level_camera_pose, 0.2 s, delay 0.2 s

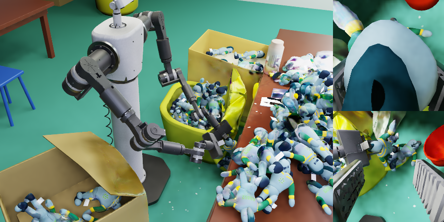R 304 1277 1506, 49 59 64, 37 53 -76, 46. L 413 1454 1756, 59 79 -14, -76 50 -41, 45. Camera 1767, 0 56 83, 100 0 0
R576819626549559564537553424046 L603863689559579486424550459045

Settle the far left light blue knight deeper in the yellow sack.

R576819626549559564537553424044 L603863688559579485423550459000
